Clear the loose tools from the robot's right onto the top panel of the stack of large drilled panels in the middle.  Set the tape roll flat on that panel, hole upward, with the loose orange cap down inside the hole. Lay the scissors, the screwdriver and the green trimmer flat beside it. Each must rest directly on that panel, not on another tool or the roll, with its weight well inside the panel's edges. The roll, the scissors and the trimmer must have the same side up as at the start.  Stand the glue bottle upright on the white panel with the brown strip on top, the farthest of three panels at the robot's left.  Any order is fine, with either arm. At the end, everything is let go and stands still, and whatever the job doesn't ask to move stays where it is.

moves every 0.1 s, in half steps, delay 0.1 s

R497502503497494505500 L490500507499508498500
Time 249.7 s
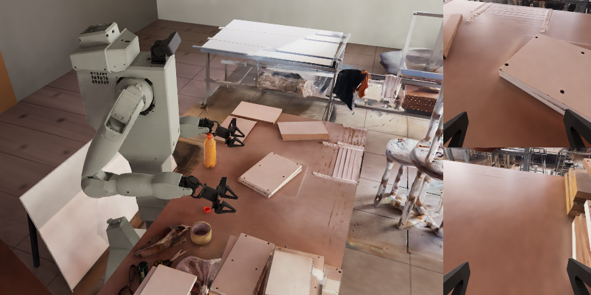C534 R518796570591538488488498401089e361783593 L532795698592537492491501400089e373782708

R493502504493488511500 L481496514498514494500
R486502508486476517500 L461498531498528492500
R482500510483470520500 L446500537497538490500
R480500510482470522500 L432502544499546490500
R481500506481472520500 L423506542499548490500
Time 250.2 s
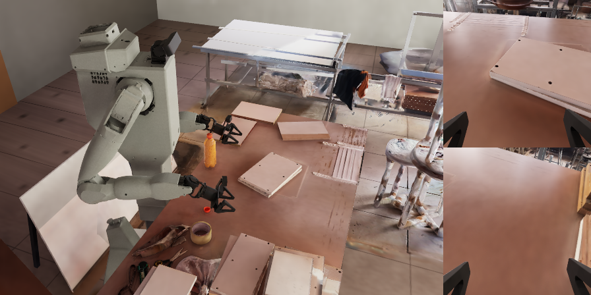C534 R515797571587549498504489401089e360781580 L525794703590530470469499405089e367777723

R484500509483470520500 L406510535497554490500
R483500507483472520500 L393512534498558492500
R485500507481472520500 L375516521498558494500
R486498508482472518500 L364514512499556496500e455438545
R488498508484472517500 L358516495500550500500e448450507
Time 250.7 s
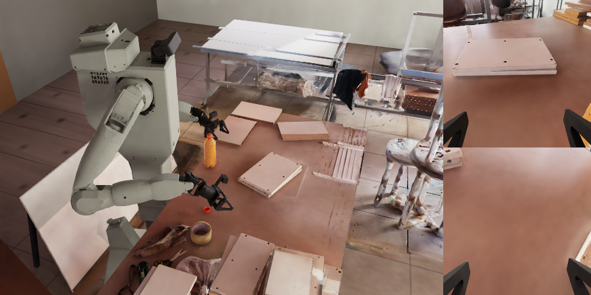C534 R510799575575565510530480407089e362776557 L499795710566522428426501433089e357760748

R489498503482474518500 L365516482498540501500
R487498506483474520500 L401510482498528501500
R489496503484476517500 L432506489501518502500e471494465
R492494500487480512461 L474500495500508500500e484524440
R492496502489482512461 L497496497
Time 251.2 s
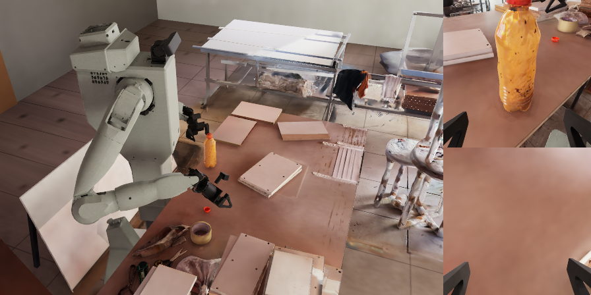C534 R506800577561578516553476419082e370769536 L474798708542523412410499457089e349752748

R490498503489482512475 L505496494
R492498502489482512500 L503496497e501530448
R489498503482476518500 L502496499e501536433
R482500510480472525500e525570582 L508496498e501538429
R471506521477464534500e548552548 L502496491
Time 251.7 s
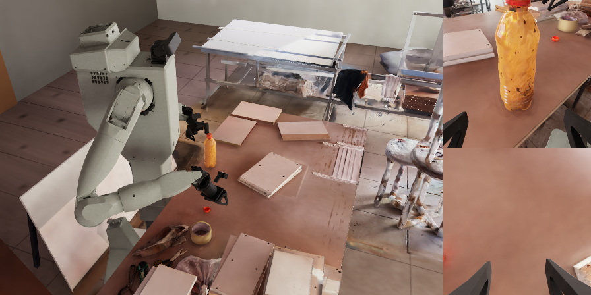C534 R503800577550585518568474432050e376765527 L474798707543521412410500456089e348758736

R461508524473454542500e579514486
R459508517465448544500e604480437 L497500503e507530441
R461506510463446543500e620458412 Le509536426
R458510506464448540500e616450413 L505498496
R456514505465450538500e609450425 L502500493
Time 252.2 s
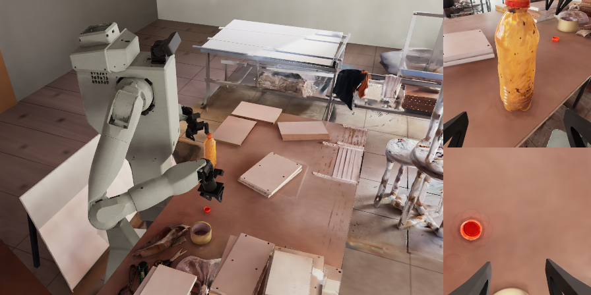C534 R494803584521597514590487459050e388768526 L474798707543521412410500456089e348763727

R445526512470458532500e580462447 L497502505e511522455
R440534516474464525500e557474466 L497500505e512526444
R452530514485480513500e521488485 L505498496
R474522510495496504500 L500500492
R489510503 L497502503
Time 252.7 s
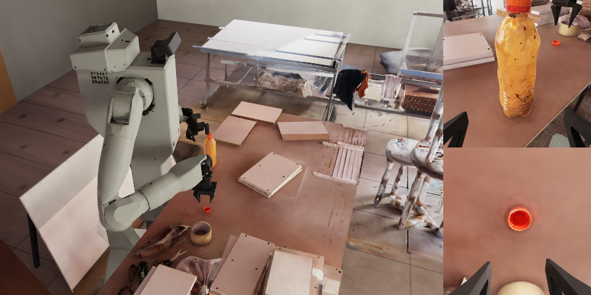C534 R482810589500600500599500486050e401762518 L474797706543520412410500456089e350766720

R495504504 L497502505e506510479
Le504508480
hold
hold
hold
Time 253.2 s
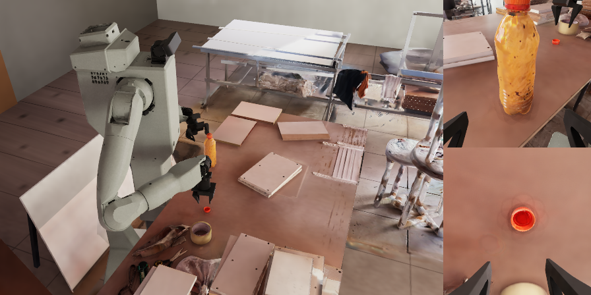C534 R481811589500600500599500485050e400762518 L474798707543521412410500456089e350767718

hold
hold
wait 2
R504510507 L507500488
R507518515 L513500473
R510534526 L523500453
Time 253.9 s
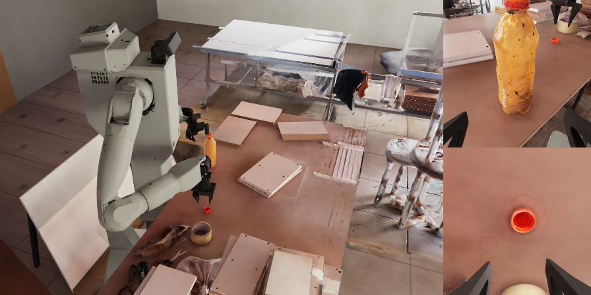C534 R481813590499600500599501485050e400764520 L474798705541522412410499457089e351768717

R516540531 L532498440
R515540521 L535496435
R508536512e484528536 L535496435
R503532503e476524532 L533496438
R497532503 L532498440
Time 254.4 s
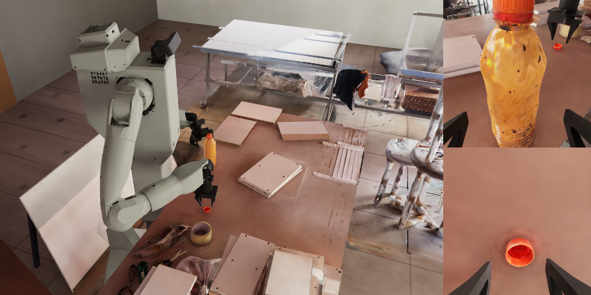C534 R484821594501600499599499485050e400769526 L481799690541522412409499458089e354771712

R493526506 L525496459
R498516501 L517496474
R500506500502498499473e487508512 L508498491499498498462
R500502500502498499473e487508512 L503500497500498500462e497498511
R497502503500500500485 L501500498500500500475e498496513
